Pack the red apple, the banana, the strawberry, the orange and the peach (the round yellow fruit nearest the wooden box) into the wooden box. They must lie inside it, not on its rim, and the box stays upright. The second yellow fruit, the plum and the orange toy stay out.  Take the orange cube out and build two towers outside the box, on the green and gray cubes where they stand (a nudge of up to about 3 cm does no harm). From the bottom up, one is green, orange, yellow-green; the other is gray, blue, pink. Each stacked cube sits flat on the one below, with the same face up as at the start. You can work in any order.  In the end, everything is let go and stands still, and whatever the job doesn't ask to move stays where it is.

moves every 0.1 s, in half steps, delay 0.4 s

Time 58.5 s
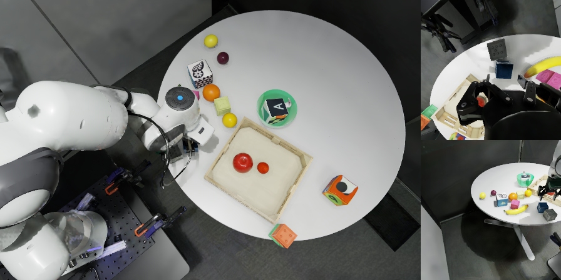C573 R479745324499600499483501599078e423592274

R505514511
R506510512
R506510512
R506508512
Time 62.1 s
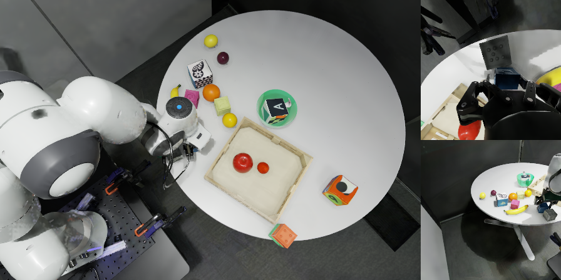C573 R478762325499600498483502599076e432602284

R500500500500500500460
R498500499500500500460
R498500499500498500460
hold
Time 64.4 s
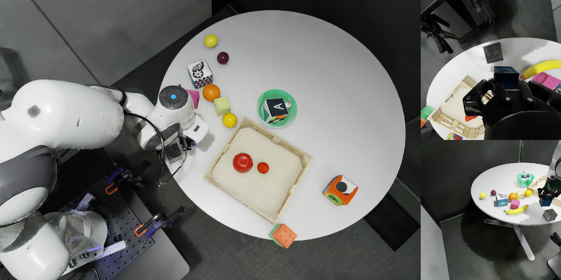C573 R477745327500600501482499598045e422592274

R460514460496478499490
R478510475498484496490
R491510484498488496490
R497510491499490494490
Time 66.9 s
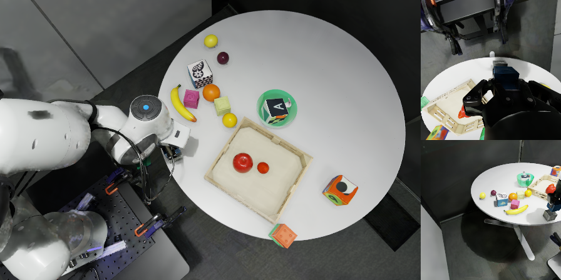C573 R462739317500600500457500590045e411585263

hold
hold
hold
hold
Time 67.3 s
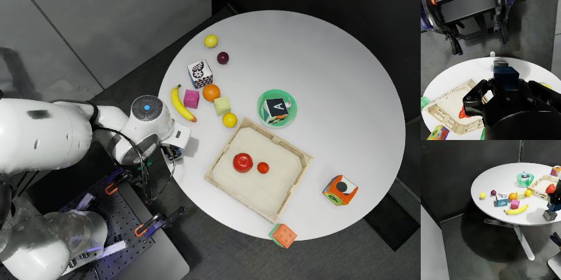C573 R463740317500600500457500590045e412585264

hold
R501512498
R501522496
R502526497
R503530499
R503530499
R503528502
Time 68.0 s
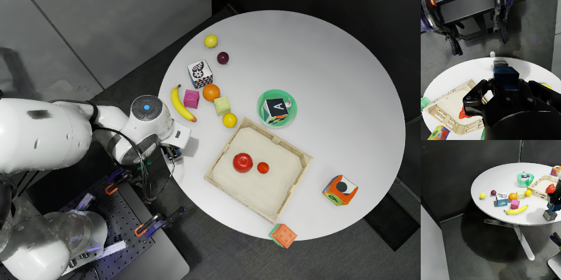C573 R462740317500600500458500591045e412585264

R503526502
R504524505
R504524505
R504518505
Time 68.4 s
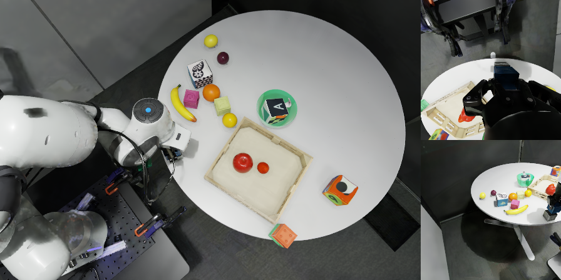C573 R462744316500600499458501591045e414587266

R502512504
R502508504
R503504502
R503502502
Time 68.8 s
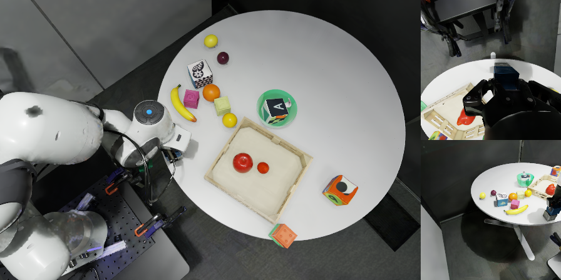C573 R462747316500600499458501591045e416588269

hold
hold
hold
hold
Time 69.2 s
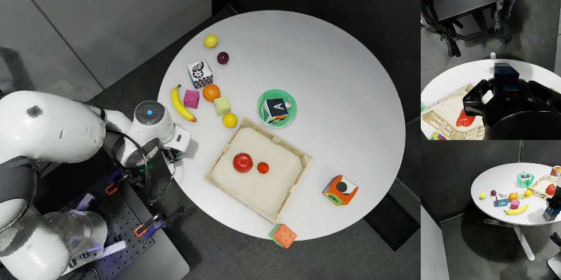C573 R462748316500600499458501591045e417588270

hold
hold
R498500499500498500540
R498500499500498500540
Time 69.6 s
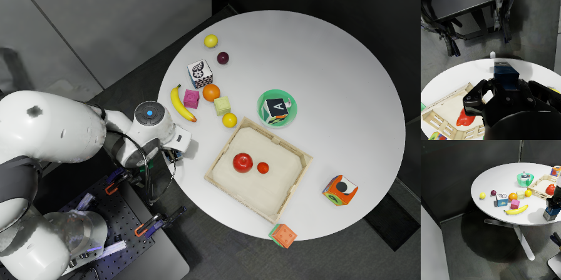C573 R463748316500600499458501591045e417589270

R498500499500498500540
R498500499500500500534
R498500499500500500525
R498500499500500500515
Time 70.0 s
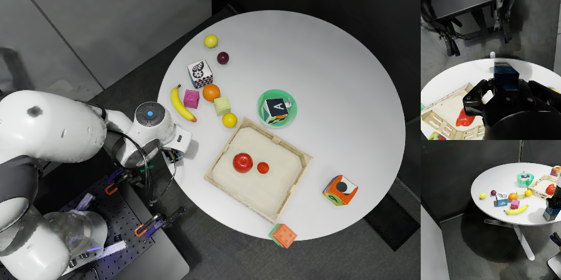C573 R463748316500600500458500591045e417589270

R498500499500500500506
hold
hold
hold
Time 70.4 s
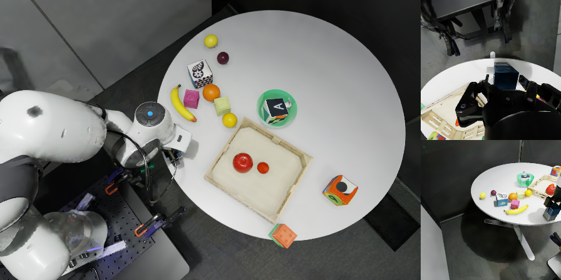C573 R463748316500600500457500590086e417589270

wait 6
R492486494
R485472487
R491448496500508500500
R500426510500516500500
R515424535500528500500
R529430557498534499500
R533446564497534501500
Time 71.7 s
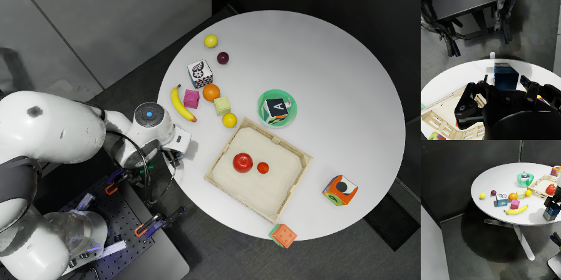C573 R462747316500600500457500590088e416588269

R539466573496534502500
R546482578494536501500
R551494584493538503500
R539504563493528503500
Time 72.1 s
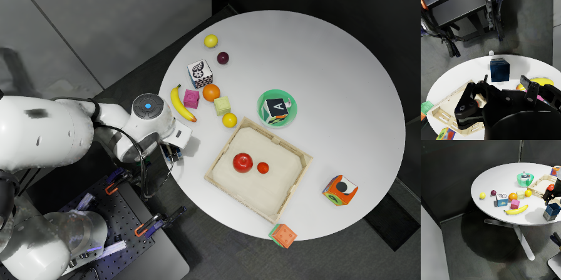C573 R464739319501600501466499594088e412586265

R541510564493526503500
R544514570493530503500
R549512580493534503500
R539510566493526503500
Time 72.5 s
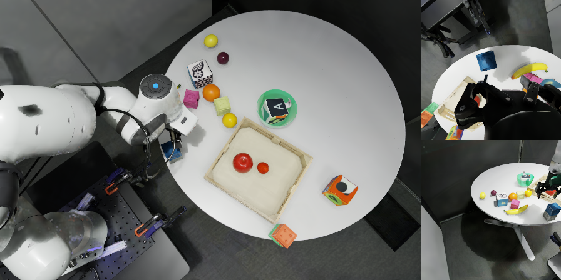C573 R470733331501600502484498599088e413587267

R542512570493528503500
R545512572493530503500
R551510581493534503500
R542510563493528503500
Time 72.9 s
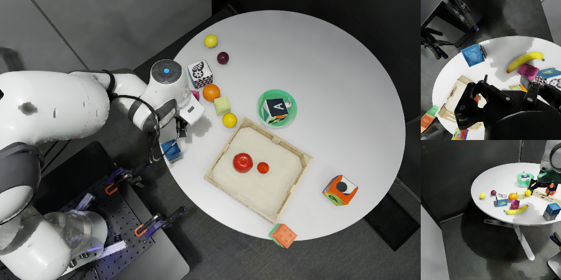C573 R475734339501600502495498600088e417589273

R545512565493528503500
R549514570493532503500
R551514574493534503500
R555516582493536503500
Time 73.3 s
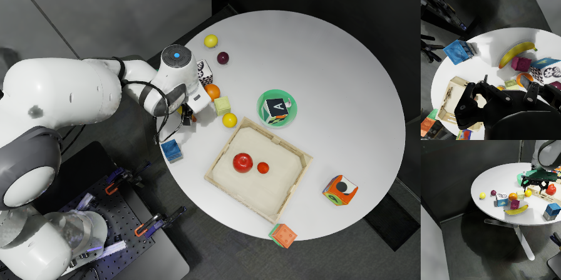C573 R481734350501600502507498600088e421593279

R555520582494536501500
R548520567493530500500
R544524560493528500500
R537526552492528502500
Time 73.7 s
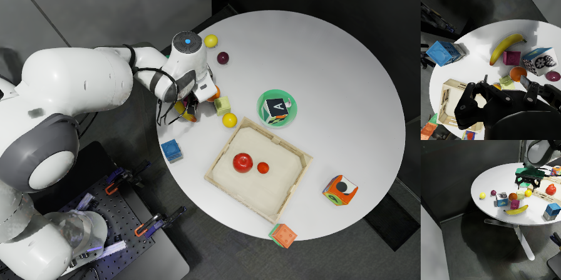C573 R487734361500600502522498598088e425599286

R534524545493526503500
R526520533493520500500
R523520526493518500500
R518520520493516500500
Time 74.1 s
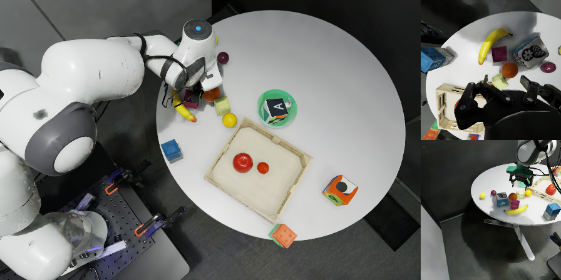C573 R493736371500600502535498594088e428605292

R516520519493516500500
R515520517493514500500
R511518512493512500500
R509520508493512500500
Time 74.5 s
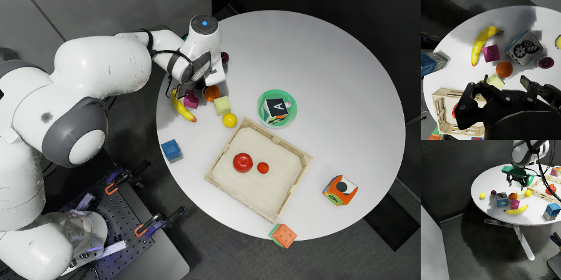C573 R497738376500600502543498590088e431610296

R508522506493512500500
R507522505493512500500
R506518502493510500500
R506512502493508500500
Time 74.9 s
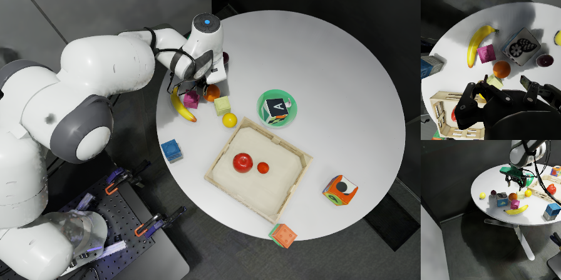C573 R498740378500600502547498588088e432613298

R504508501493506500500
R504504501494506501500
R504504498494506501500
R502504497493506500500
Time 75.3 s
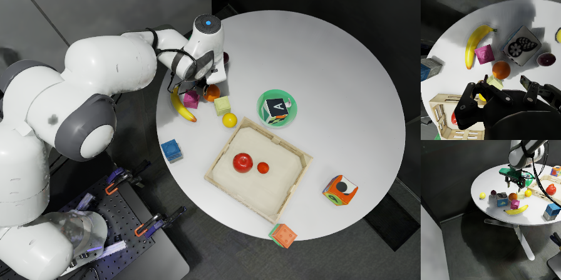C573 R499742379500600502549498587088e432615300

R502506497493504500500
R500506500
R502504501
hold
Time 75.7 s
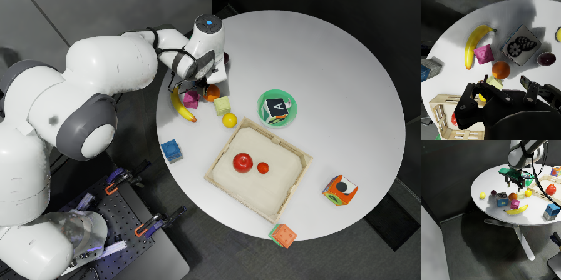C573 R499743379499600501550499586088e432616300

R504500498
R502498497
R501498496
R499498497
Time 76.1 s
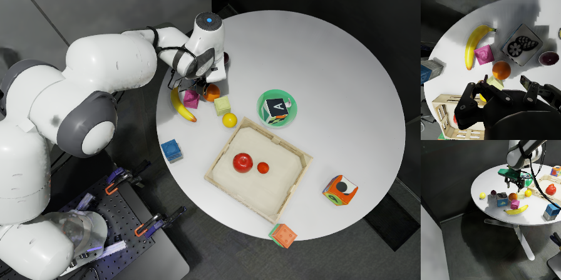C573 R499744379499600499552501586088e432617301

hold
R505518506
R513538514
R513564514
R513586514
R511592512
R511588515
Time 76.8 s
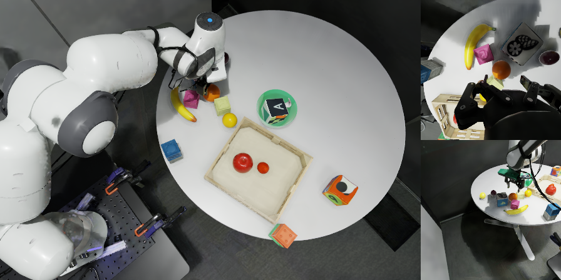C573 R499744379499600499552501586088e432618302

R510574514506500499500
R509562516506500499500
R507546517507500500500
R506534516507500500500
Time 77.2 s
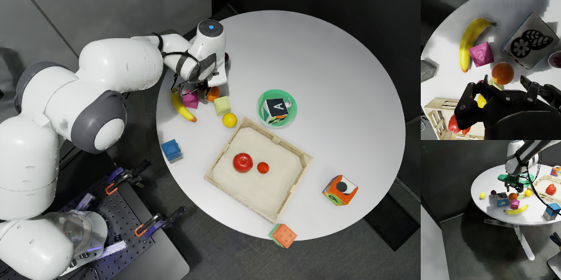C573 R500755379499600496551504586088e434624305

R499518509507502500500
R492504502507502500500
R492498502507502500500
R490498500507502500500
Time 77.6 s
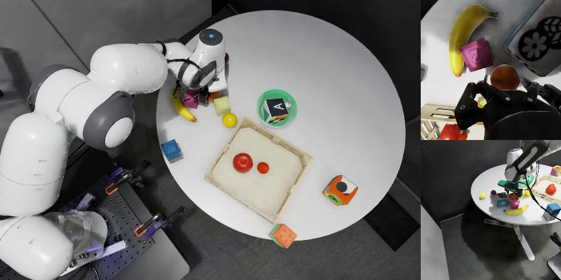C573 R500763379500600496551504586088e436630308

R490498500506502502460
R488498499506502502460
R490496500506502502460
R490496500506502502460
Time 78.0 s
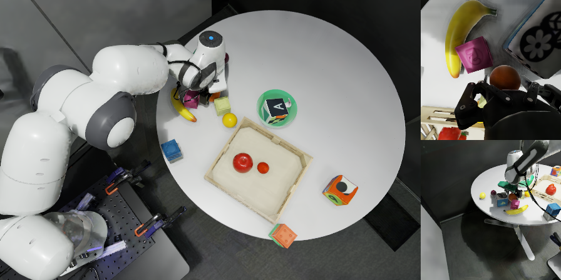C573 R501765379500600496551503586088e436631308

R488498499506502502460
R488498499505500503460
R489498498503500502460
R491498499502500501460
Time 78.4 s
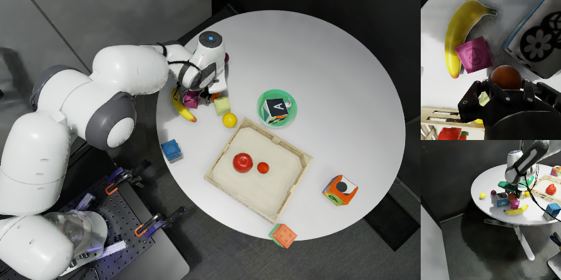C573 R501765379501600496551503586070e436631308

R496498499
hold
hold
R504498501
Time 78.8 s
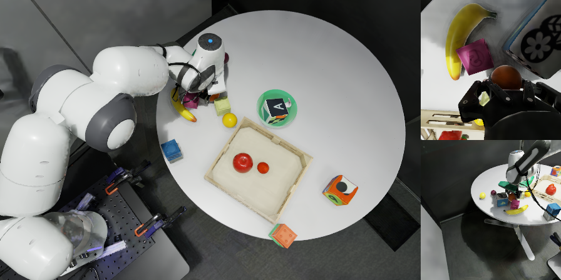C573 R500765380500600499552501585069e437630307

R504498501
R504498501
R504498501
R504498501
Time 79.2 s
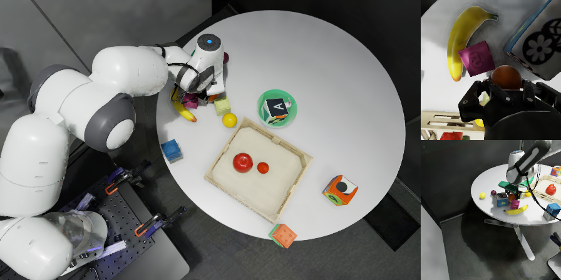C573 R499765379500600499552501585069e436629307

R504484501
R504470501
R504442498
R501420496
R504398481
R508384467
R521400444
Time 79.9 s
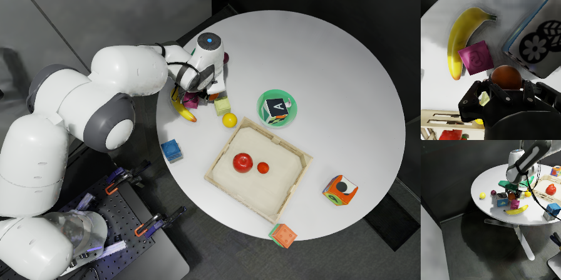C573 R499764380500600500552500586069e436629307

R534424426495498504490
R540448418495498504490
R546474413
R550488413
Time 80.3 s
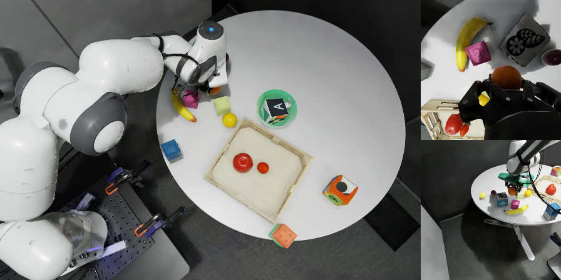C573 R501751381501600501552498585069e434622304

R550496413
R535498439
R536500440
R539500440
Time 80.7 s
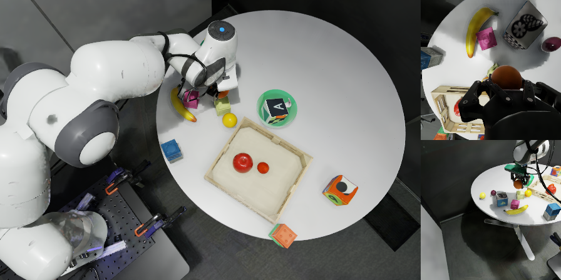C573 R509740370501600501551499586069e435614297

R548502431
R539500444
R543500442
R545500439
